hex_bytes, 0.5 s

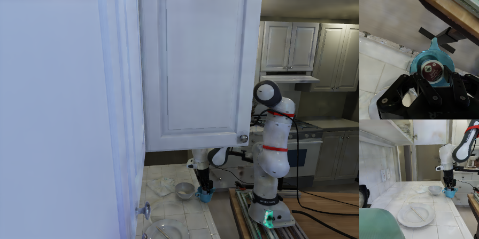R 159 702 1014, 17 98 8, 49 -1 -87, 50. Camera 770, 0 25 97, 100 0 0

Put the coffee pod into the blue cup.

803806802800800800E34
